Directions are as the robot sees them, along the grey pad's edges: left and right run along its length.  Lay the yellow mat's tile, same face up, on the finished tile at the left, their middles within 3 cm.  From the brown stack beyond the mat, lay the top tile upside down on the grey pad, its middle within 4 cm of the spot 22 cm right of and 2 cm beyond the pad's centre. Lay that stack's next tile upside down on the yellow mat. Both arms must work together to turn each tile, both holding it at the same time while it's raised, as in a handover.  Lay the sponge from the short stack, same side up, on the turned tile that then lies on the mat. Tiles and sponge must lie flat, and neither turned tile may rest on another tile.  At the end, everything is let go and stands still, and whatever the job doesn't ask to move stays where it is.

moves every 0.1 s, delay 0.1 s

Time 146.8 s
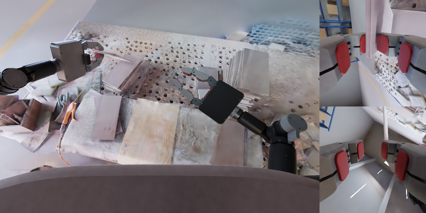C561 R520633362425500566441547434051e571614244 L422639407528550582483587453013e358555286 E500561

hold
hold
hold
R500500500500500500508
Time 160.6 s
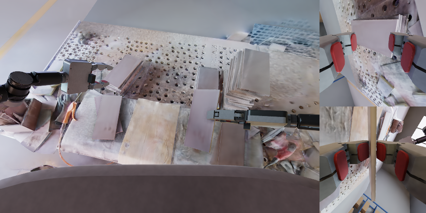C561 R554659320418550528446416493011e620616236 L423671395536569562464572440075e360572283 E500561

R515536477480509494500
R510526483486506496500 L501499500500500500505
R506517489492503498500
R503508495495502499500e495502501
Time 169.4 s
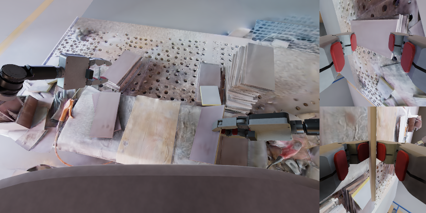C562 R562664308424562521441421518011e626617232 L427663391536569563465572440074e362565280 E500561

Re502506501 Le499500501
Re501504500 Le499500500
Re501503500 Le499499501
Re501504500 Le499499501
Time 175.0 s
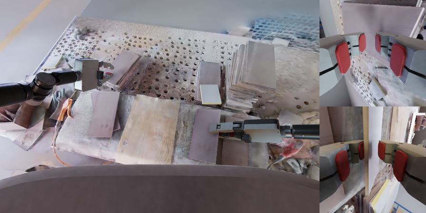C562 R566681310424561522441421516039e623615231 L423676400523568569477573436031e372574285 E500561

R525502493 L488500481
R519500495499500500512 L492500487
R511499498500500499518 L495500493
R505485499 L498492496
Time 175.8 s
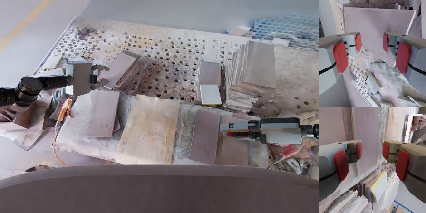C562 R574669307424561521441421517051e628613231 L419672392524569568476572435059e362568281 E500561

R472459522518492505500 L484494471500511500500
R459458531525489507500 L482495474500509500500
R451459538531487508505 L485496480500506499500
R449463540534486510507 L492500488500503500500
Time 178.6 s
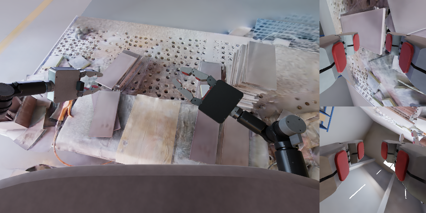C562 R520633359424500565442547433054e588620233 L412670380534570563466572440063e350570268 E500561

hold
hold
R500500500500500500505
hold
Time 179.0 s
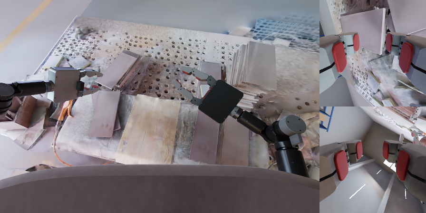C562 R520633359424500565442547433054e588620233 L412670380534570563466572440061e350570268 E500561

hold
hold
R501500500500500500507
hold
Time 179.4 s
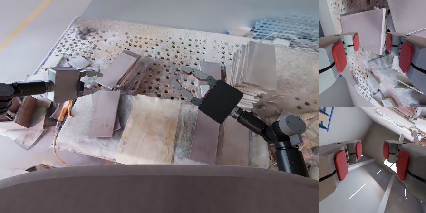C562 R520633359424500565442547433053e588620233 L412670380534570563466572440062e350570268 E500561

hold
R500501500500500500508
hold
hold
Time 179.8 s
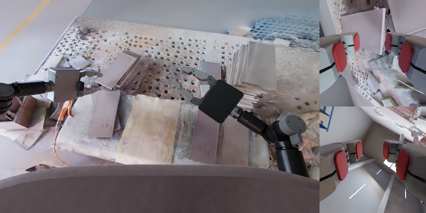C562 R520633359424500565443547433047e588620233 L412670380534570563466572440060e350570268 E500561

hold
R500500500500500500506
hold
hold
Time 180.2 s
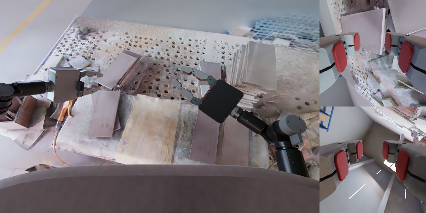C562 R520633359424500565443547433046e588620234 L412670380534570563466572440061e350570268 E500561

R500501500500500500505
R500500500500500500505
R501500500
hold
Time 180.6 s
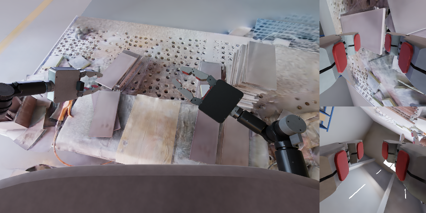C562 R520633359424500565443547433047e588620234 L412670380534570563466572440062e350570268 E500561

R500501500500501500508
hold
Re505501499
R501500500500500500505e505501499
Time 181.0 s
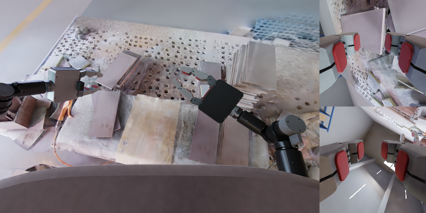C562 R520633359424500565442547433048e588620233 L412670380534570563466572440063e350570268 E500561

R500501499
hold
hold
R500500500500500500510
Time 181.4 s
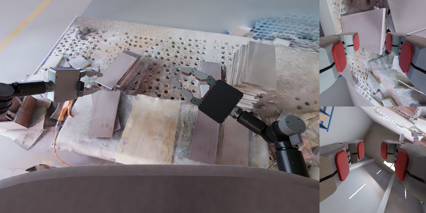C562 R520633359424500565442547433049e589620233 L412670380534570563466572440064e350570268 E500561

hold
hold
R501500500500500500506
hold
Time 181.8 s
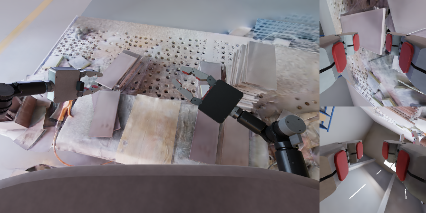C562 R520633359424500565442547433052e589620233 L412670380534570563466572440063e350570268 E500561

hold
hold
R500500500500500500507
L497499503
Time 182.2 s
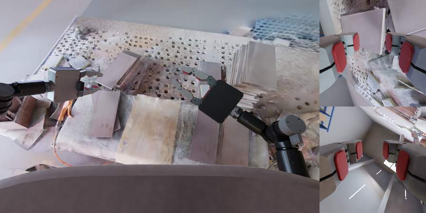C562 R520633359424500565442547433054e589620233 L412670380534570563466572440061e350570268 E500561

L493500505
L490500507500499499500
R500500500500500500507 L490500507
L494502507500499500489
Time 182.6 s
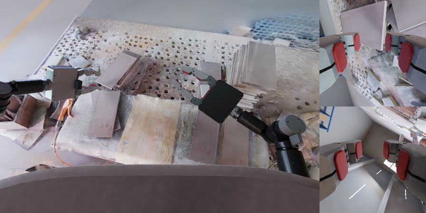C562 R520633359424500565442547433053e589620233 L409670382534569563466572439061e350572267 E500561

L498505506501499500491
R500500500500500500505 L501515505502499499506
R500500500500500500505 L503525503502500498500
L504523506
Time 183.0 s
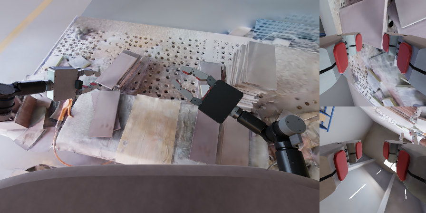C562 R520633359424500565442547433052e589620233 L408674385534568565467574441050e353577267 E500561

L506522507
R501501500500500500507 L509516511
R501501500 L510510516
L509507513
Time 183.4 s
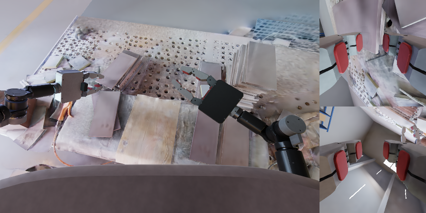C562 R520633359424500565442547433048e589620233 L411682390534567565468574441048e361587268 E500561

L504506509
R500500500500500500507 L503502504502500499464
L501498500504500498461
L499495499506499497500
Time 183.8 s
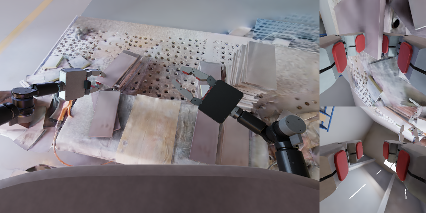C562 R520633359424500565442547433049e589620233 L412682393536565567468576443011e365591269 E500561

R500500500500500500505 L499495498507499496509
R500500500500500500506 L501493497507500495500
L500489499507499494507
L501481502505499496500
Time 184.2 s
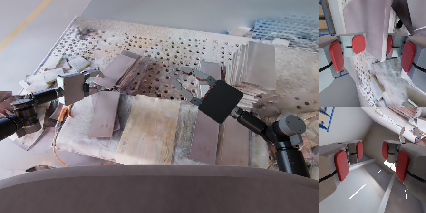C562 R520633359424500565442547433045e589620233 L412679391539554574473584453013e365598260 E500561

R500500500500500500507 L502474504504499497500
L502468507503500498500
L505463509502500498500
L505465510
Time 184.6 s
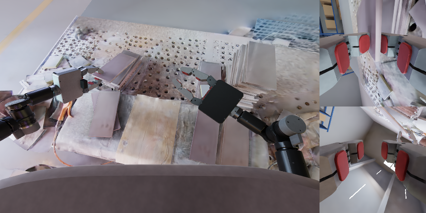C562 R520633359424500565442547433047e589620233 L414668394541550577477587456013e362597258 E500561

R500500500500500500506 L505464512
L506466515
L508467517
R500500500500500500508 L508468515
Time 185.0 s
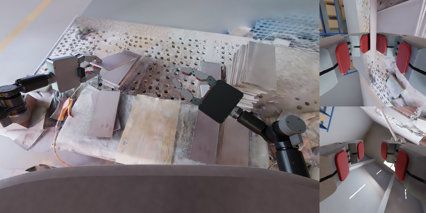C562 R520633359424500565442547433048e589620233 L417653399541549577477587457013e357587264 E500561

L507467514
L505464512
L504461510
R500501500500500500507 L503467507
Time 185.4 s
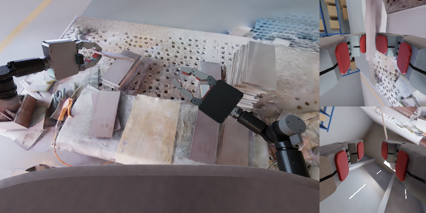C562 R520633359424500565442547433050e589620233 L420638404541549577477587457013e354574271 E500561

L501472505
L500486503
R500500500500500500507 L499497501
hold
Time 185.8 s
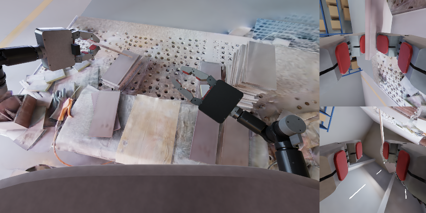C562 R520633359424500565442547433053e589620233 L421629406541549577477587457013e353565273 E500561

hold
hold
R500500500500500500506
hold
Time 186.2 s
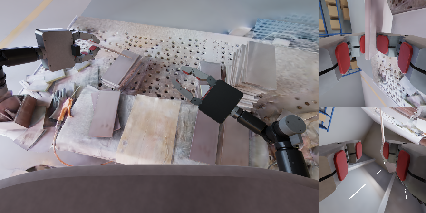C562 R520633359424500565442547433050e589620233 L421630406541549577476587456013e353565273 E500561

hold
R500500500500500500507
hold
hold
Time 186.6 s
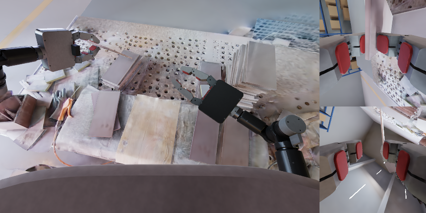C562 R520633359424500565442547433047e589620233 L421630406541549577477587456013e353565273 E500561

hold
R500500500500500500507
hold
hold
